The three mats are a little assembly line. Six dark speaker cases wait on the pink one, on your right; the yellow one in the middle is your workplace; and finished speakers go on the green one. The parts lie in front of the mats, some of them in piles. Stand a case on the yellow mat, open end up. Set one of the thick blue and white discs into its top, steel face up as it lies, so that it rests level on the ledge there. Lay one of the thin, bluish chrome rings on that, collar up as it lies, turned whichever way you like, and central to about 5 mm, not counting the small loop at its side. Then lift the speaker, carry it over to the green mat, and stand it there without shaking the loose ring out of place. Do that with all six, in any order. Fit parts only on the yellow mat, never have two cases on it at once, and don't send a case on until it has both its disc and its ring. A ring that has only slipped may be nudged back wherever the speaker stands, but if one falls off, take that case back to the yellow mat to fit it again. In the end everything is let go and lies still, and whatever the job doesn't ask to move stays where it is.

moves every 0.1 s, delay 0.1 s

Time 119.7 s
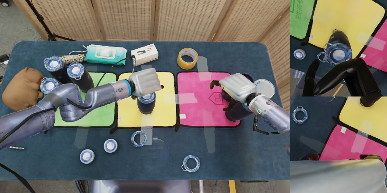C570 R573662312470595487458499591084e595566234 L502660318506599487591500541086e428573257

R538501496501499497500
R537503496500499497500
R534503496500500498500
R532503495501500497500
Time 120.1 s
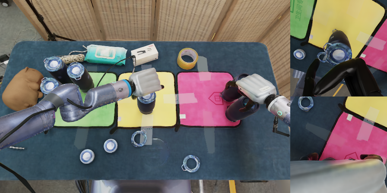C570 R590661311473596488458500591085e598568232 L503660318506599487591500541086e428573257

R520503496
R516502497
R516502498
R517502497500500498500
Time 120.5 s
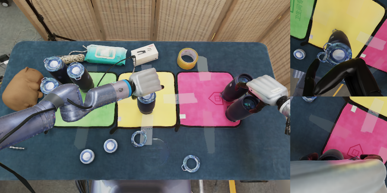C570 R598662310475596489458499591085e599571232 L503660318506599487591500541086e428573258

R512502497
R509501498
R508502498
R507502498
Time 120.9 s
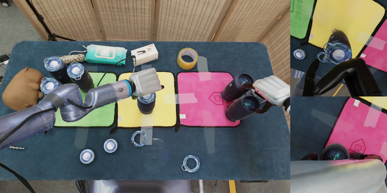C570 R602662309476596489458500591085e600573231 L503660318506599487591500541086e428573258

R507502498
R508502498
R507502498
R505501498500500499500
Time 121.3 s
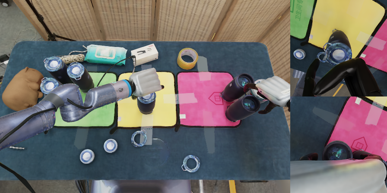C570 R604662309476596489458500591085e600574231 L503660318506599487591500541086e428573258

R502501498
hold
hold
hold
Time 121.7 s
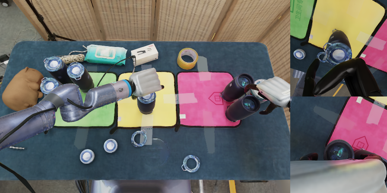C570 R605662309477597489458500591085e601575231 L503660318506599487591500541087e428573258

R501507500 L500507500
R500514499 L500514501
R499519498 L499520500
R500519499 L499521500
R500515500 L500517500
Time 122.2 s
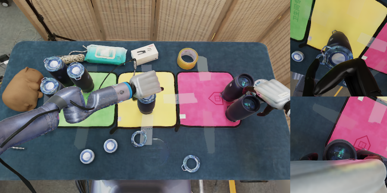C570 R605668308477597489458500591086e601579232 L503666318505599488592500540087e428577258

R499512500 L499512500
R499507500500500500493 L500507500501499500492
R500504500500500500493 L500505500500499500492
R500502500500500500478 L500503499499499499477
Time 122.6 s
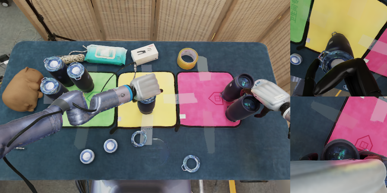C570 R605672308477597489458500591086e602582232 L503670318506599488591500541087e428582259

R499501500500500500480 L499501501501501500479
R499501500500500500486 L500500500500500500486
R500501500500500500485 L500500500500500500486
R499495500500499500485 L499493500500499500486
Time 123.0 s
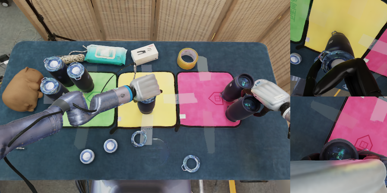C570 R605672308477597489458500591075e601582232 L503671318506599488591500541074e427583259

R498489500 L499487501500497500490
R488487501 L490485509500493499490
R478487505501499500490 L481487516500490498490
R469490506 L472493520500487499490
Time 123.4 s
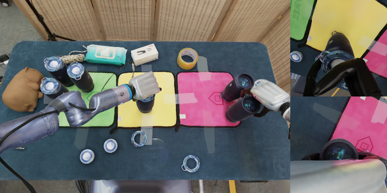C570 R602670307478597488457502590075e601579232 L500667319506599488589500546074e423583258

R466492507501498501490 L470496522498488499490
R479494505 L483497513500490499490
R482494505 L485496512502491500490e478545488
R476495505 L480495516502488499490e476551486
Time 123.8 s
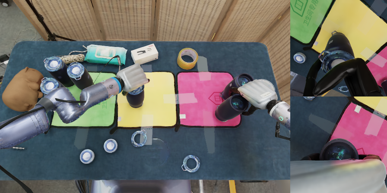C570 R592669308478597487455502589075e599574233 L491667325507599487582502557074e417588256

R462495506501498501490 L465496527503483500490e482541486
R462495506 L461499527502484501490
R464495506501499501490 L472500520500488500490
R463496506 L473498521501488499490
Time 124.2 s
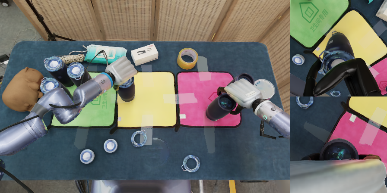C570 R579669309479597487453502588075e597571234 L480667333509599490569501572074e411601252

R463495506501499502490 L471498522501488500490
R463496505500498502490 L471499521501488500490
R462497505 L471498522501487500490
R461497505501498501490 L472498521501487500490
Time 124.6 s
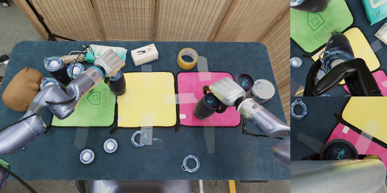C570 R565669311479597486451502587075e594569236 L468667341511599492555500583074e412604251

R461497505 L475499519500489500490
R462497505500499502490 L479498517501491500490
R461497504 L481497517501491500490
R461497505501498501490 L486497513501494500490
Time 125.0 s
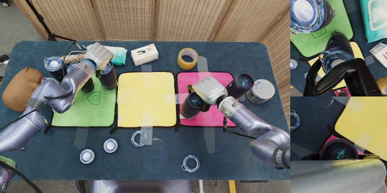C570 R550669312479597486449502586075e589569241 L457667348512599494541501591074e414605252

R461497505 L490497509501496500490
R463497505501498501490 L493497508501497499490
R462497504 L497497505
R462497504501499501490 L500496503
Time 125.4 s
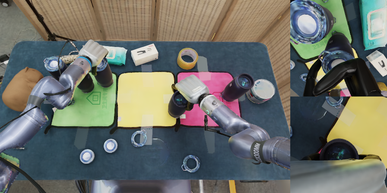C570 R534669313480597485447502585075e579569247 L453668351513599494535501594074e415606252

R462497504501498502490 L502496502
R463497505 L501497502
R465498506501499500490 L501497502
R467497505501498500490 L501496502
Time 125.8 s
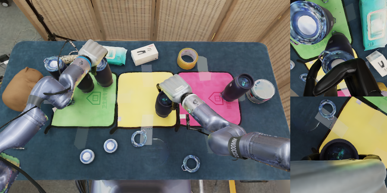C570 R521669314479597485445501584075e571569251 L453668351513599494535501594074e415606253

R478497504 L501497502
R483497504 L501498501
R484498504 L500498501
R483497503
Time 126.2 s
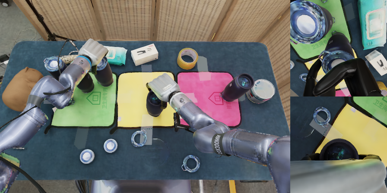C570 R511669314479597484444502583075e562569253 L453667352513599495536500593074e415605253

R487497504
R490496504501499501490
R492497504
R492497503
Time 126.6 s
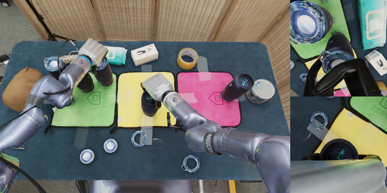C570 R507669315479597484443501582075e559569253 L453667352513599495535500593074e415605253

R492497502
R492497503
R492497504
R495497504
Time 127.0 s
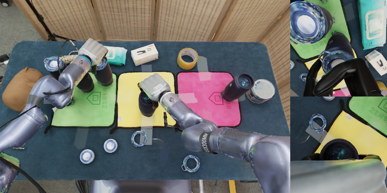C570 R505669315479596484443501582075e557570254 L453667352513599495535500593074e415605253

R498497503
R499497503
R499497503
R499497503
R499497502
R499497502
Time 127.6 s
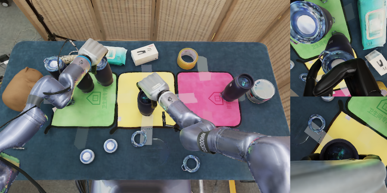C570 R504669315479596484443501582075e556570254 L453667352513599495535500593074e415605253

R500498501
hold
hold
hold
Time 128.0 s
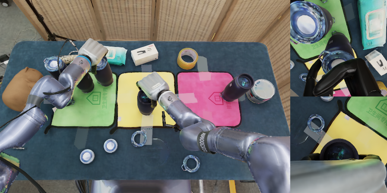C570 R504669316479596485443500582075e556570254 L453667352513599495535500593074e415606253

hold
R500504502 L500505500
R500507505501500500490 L499510500
R500509503 L500511499
R499508500 L500509499
R499505499 L501506500
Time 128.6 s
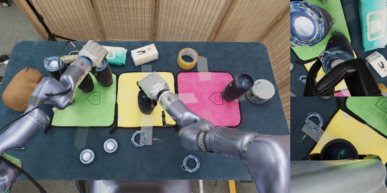C570 R504671317479597486443500582075e556572254 L453669352513599495536500593074e416607252

R499503500 L501504499
R499501500500499500516 L501503499500500500518
R500501500500499500516 L501502499500500500518
R500501500500500500510 L502501499500500500510
